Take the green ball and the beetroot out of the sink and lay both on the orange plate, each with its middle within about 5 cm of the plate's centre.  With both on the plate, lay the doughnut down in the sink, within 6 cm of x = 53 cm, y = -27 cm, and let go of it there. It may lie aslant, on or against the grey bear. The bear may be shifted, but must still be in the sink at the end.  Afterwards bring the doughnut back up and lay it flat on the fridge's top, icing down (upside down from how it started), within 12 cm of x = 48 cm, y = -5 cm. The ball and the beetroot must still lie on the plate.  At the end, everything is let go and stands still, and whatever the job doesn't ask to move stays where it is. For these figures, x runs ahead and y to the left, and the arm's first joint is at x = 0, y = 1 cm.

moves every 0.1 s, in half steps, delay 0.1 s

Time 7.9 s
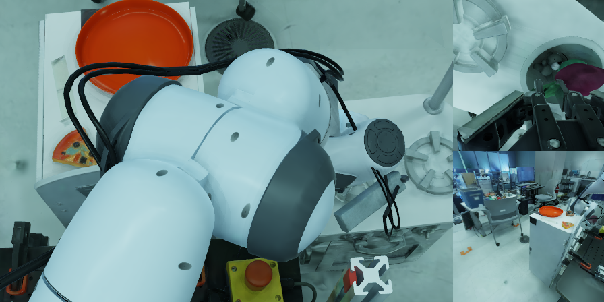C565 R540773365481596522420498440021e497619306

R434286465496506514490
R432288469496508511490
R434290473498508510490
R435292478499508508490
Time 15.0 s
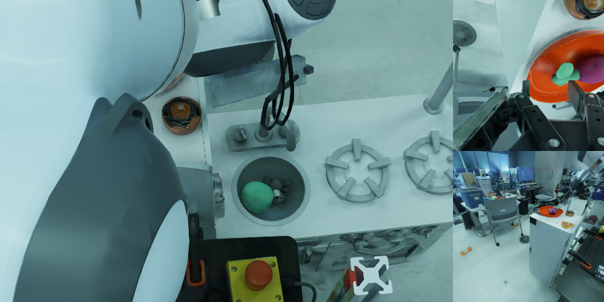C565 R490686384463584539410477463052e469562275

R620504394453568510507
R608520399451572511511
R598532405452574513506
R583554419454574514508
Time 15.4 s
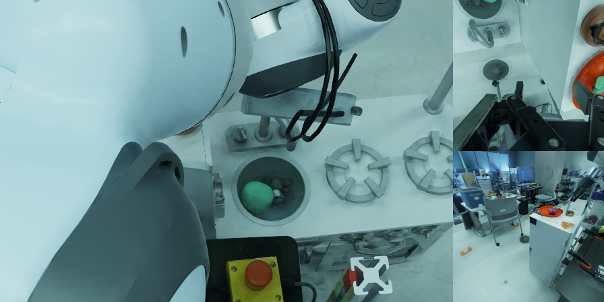C565 R513688370473592529405470506068e472562273

R574578429455574516500
R560612447456576517500
R551636461456576517500
R541658480459576517500
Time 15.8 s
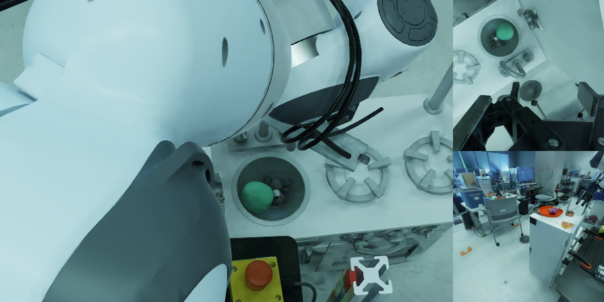C565 R522697360475594522414468541071e475565277

R536672495462576518500
R526680509468570515500
R523686517469564514500
R513686526475554511500
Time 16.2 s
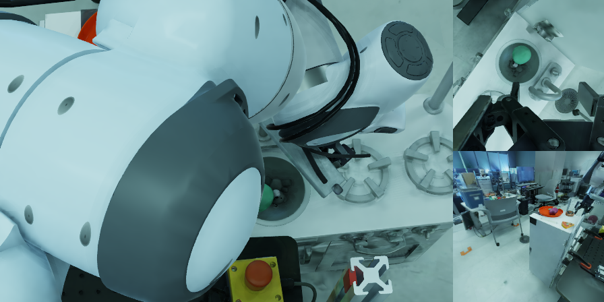C565 R526724356472595512440473575071e481579292

R506686534478548511500
R499678541482536510500
R496670544485528508500
R494652545490520506500
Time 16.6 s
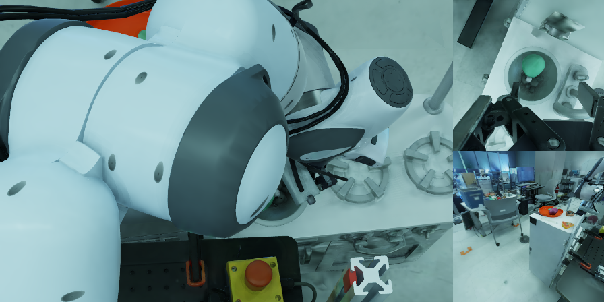C565 R524749358468595507455478587071e485597304

R492638545491516505500
R493616541493514504500
R496600538494512502500
R501566531497510503500
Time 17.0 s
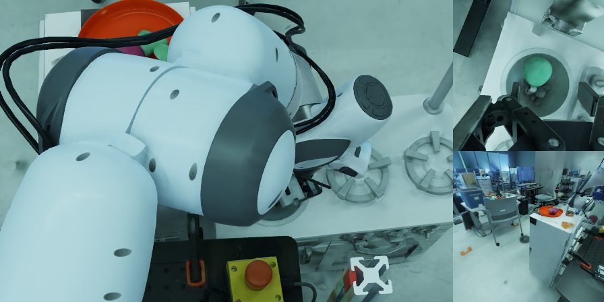C565 R522767362466594504460481590071e488613309

R503538524499510501500
R506518519499508501500
R505506514500508503500
R502502511500508503500
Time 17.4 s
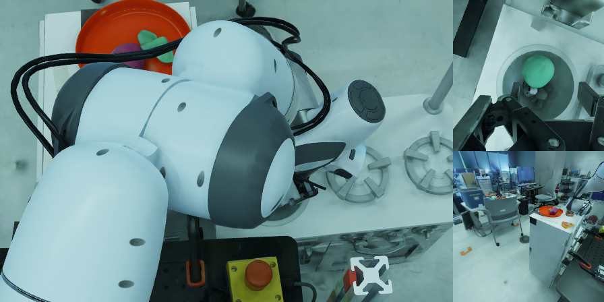C565 R522771364466594504461482590071e489619310

R499502508500506503500
R497502505
R497504503
R496502501
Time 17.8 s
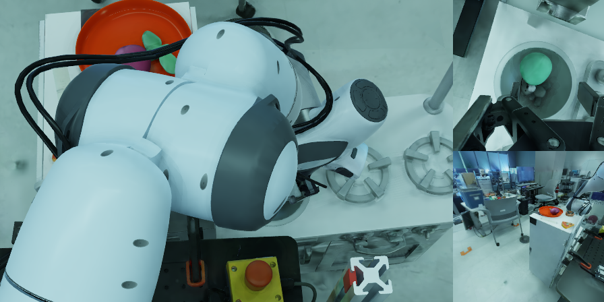C565 R523772365466594505463481591071e489619310

hold
hold
hold
hold
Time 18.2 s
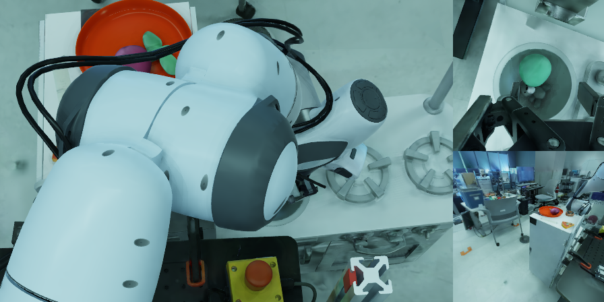C565 R522772365465594505463481591071e489621311

hold
R497524500
R494548502
R490582504
R488608508
R490620509501498499500
R494624514
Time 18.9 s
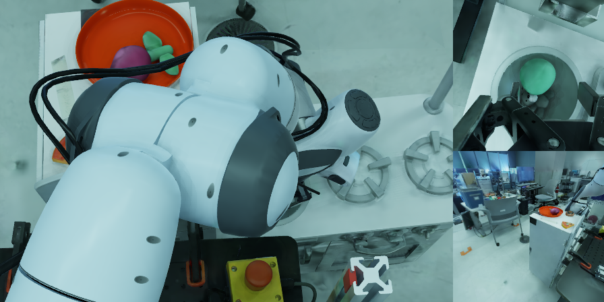C565 R519781364463593504463481591071e490628311

R496612517
R496598520503500495500
R499576520503500495500
R500560518502500493500
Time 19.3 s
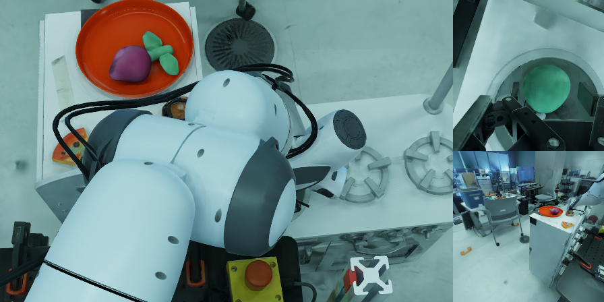C565 R516797364461592504463481591071e491642310

R506538516503500492500
R509524513503500492500
R512514511502500493500
R512508508502500493500
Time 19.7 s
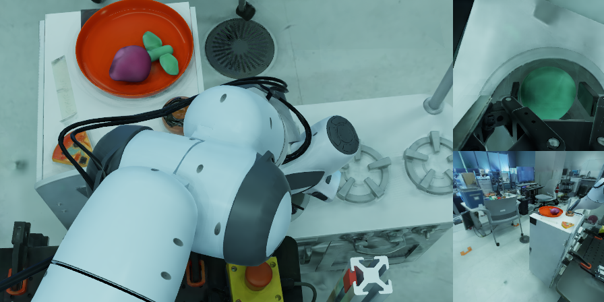C565 R515801366462592505463480591071e490648310

R511506506502500493500
R511506504500500494500
R507506502
R506506500
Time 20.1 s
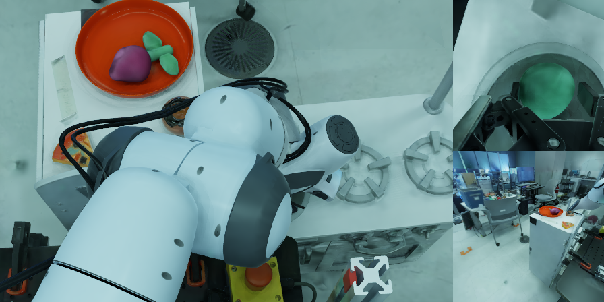C565 R516802367463593505464480591071e490648309

R503504500
hold
hold
hold
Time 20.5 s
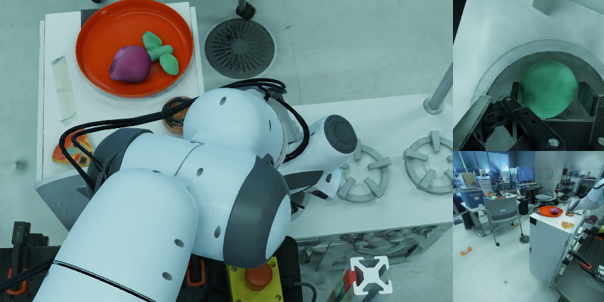C565 R516802367464593505463481591071e490649309

hold
R499500499500500500460
R499500499500500500460
R499500499500500500460
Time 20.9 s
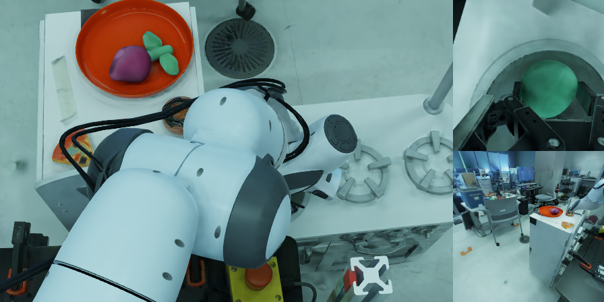C565 R517802367464593505463481591058e490649309

R499500499500500500460
R499500499500500500460
R499500499500500500460
R499500499500500500460
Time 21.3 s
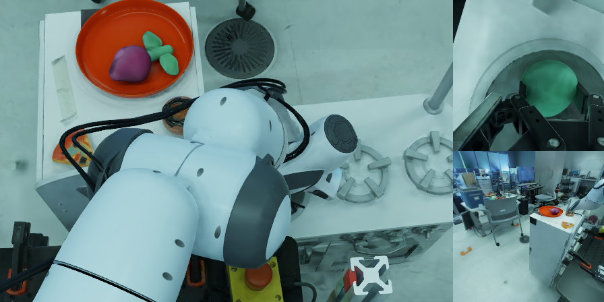C565 R517802367464593505463481591056e490648309

hold
R503472497
R507442496
R515398492503496497490
R519358486505492493490
R519318473509484489490
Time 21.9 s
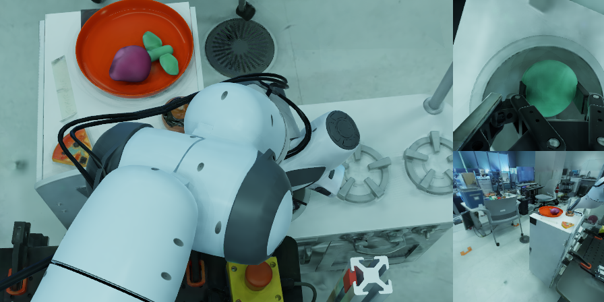C565 R519796368467594507463480591056e491641310

R514294461512480487490
R500282452514476485490
R488276447514474485490
R475276447511472488490
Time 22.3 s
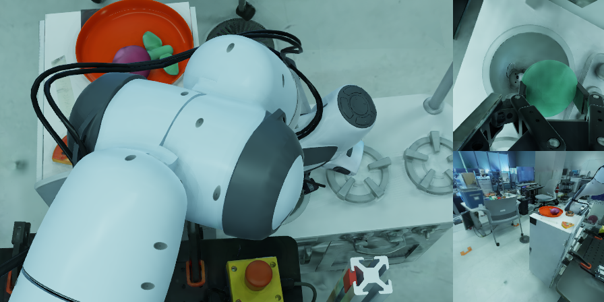C565 R525770369474596512453477585056e490617309

R470278449509472489490
R468280451508470491490
R469284453508470491490
R469288456508470491490
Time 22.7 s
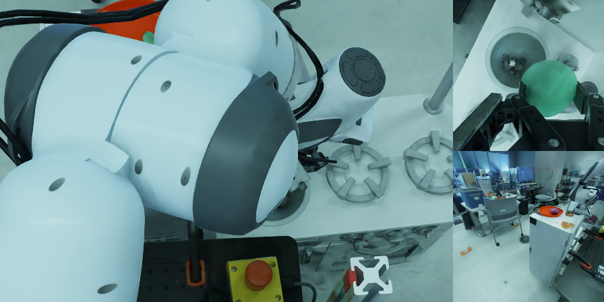C565 R525744368478596514442475578056e486595302

R464290457507470493490
R459292459506470495490
R456294462507472496490
R439300474507472496490
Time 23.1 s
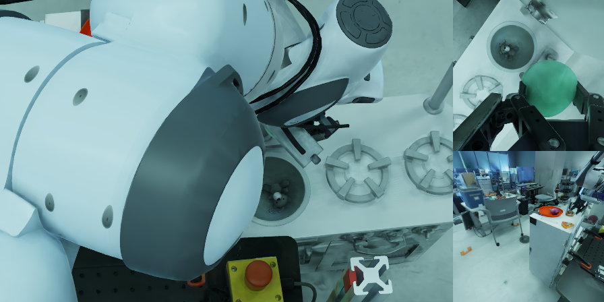C565 R523712368483597516428477566056e477574288

R423308485507472496490
R393336509506472495490
R371360526505472493490
R350404545503474492490
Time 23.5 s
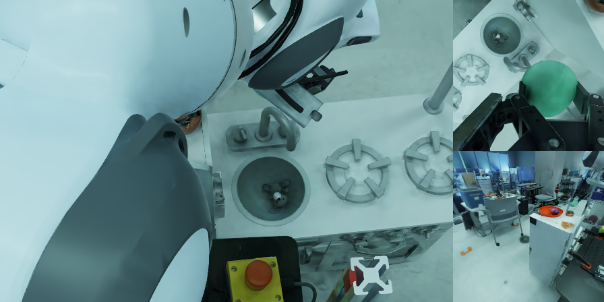C565 R513686374487597520418478553056e470562275

R339440557502474490490
R336472565501478492490
R342490576501480489490
R356504579502484487490
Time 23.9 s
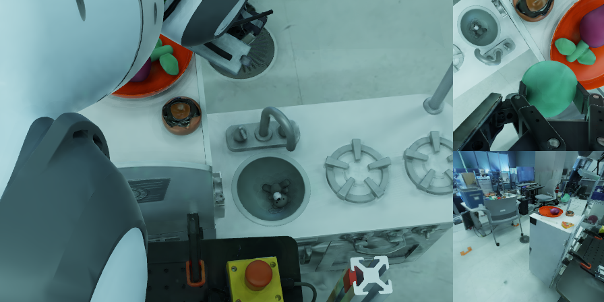C565 R491678383489597520411482542056e464560271

R369516581502486487490
R390538568501490492490
R407554558500492494490
R434562540
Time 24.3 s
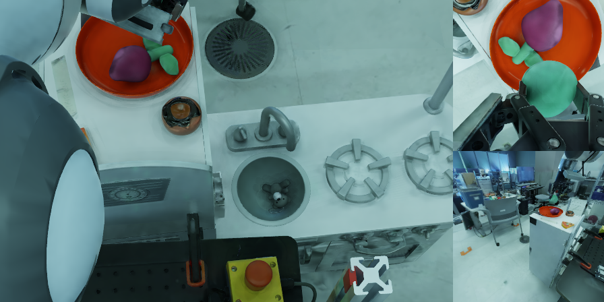C565 R467681394493598521407486534056e458562277

R450562528
R475542517
R489522512
R499506508
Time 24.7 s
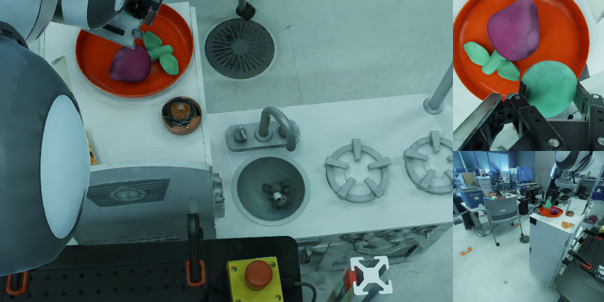C565 R461689397493598520406487533056e456566283

R504496504
R503496503
R503498500
hold
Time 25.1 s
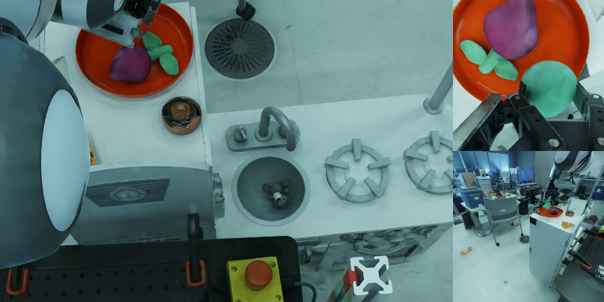C565 R461689398493598521406487533056e456566284

hold
hold
hold
hold
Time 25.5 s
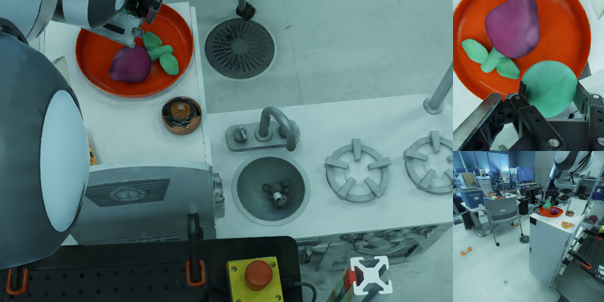C565 R462689398494598521407487533056e456566284

hold
hold
hold
hold
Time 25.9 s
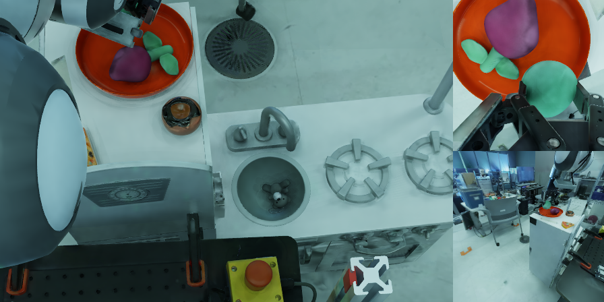C565 R461689398494598521407487533056e455566284

hold
hold
hold
hold
R497512500
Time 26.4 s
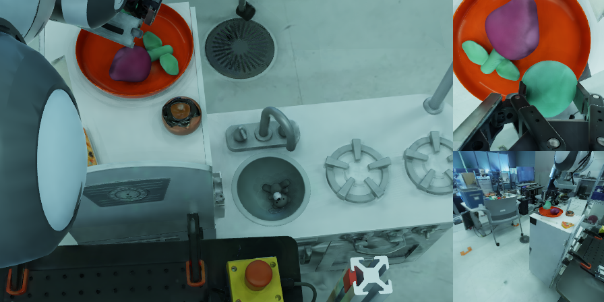C565 R461689398494598520407487533056e455567284

R494526500499500499490
R494532500
R493534501
R496526504
R499518508
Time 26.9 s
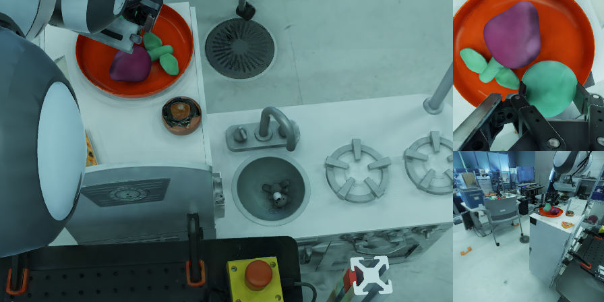C565 R460694396494598518406488533056e455568285

R499510511504502499519
R499504511506502498519
R499504511506502498519
R501502510506502498513
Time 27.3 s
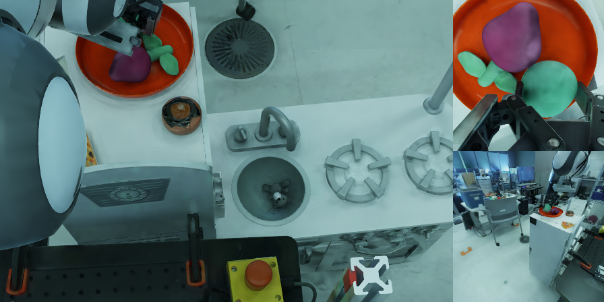C565 R460694397494598517407489534072e455568286

R502504509506500498500
R504504507
R503504503
hold
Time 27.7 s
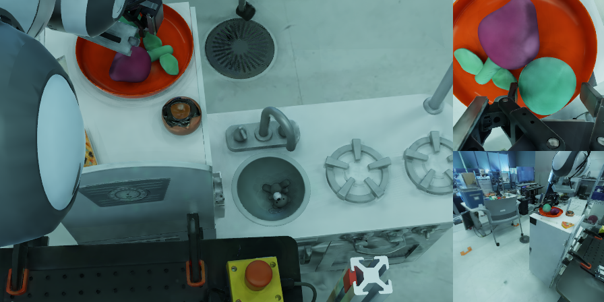C565 R460695398495598519407488534076e454569287

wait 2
R500498494
R500498494
R500498494
R500498494
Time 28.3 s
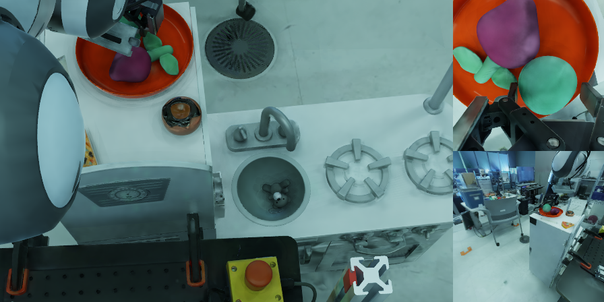C565 R460695398495598520407489534076e454569287

R500498494
R499498496
R500498497
R500496497
R500496497
R502472493
R502446490
R518434460501500499500
R533434428500498497500
